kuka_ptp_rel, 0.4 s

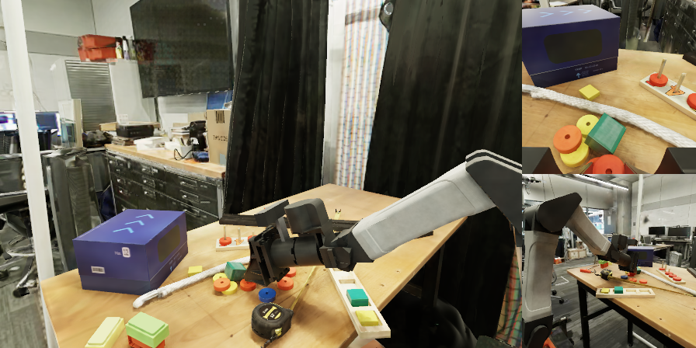R joints 12 102 62 20 -1 0, 502 110 26, 91 21 -35, 22 -97 0, 32. Camera 67 476 393, 72 -66 -23, -68 -73 -2

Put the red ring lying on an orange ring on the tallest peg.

PTP_REL {A1 -1.37, A2 3.15, A3 7.74, A4 -3.05, A5 3.45, A6 1.65}
GRIP(19.9)
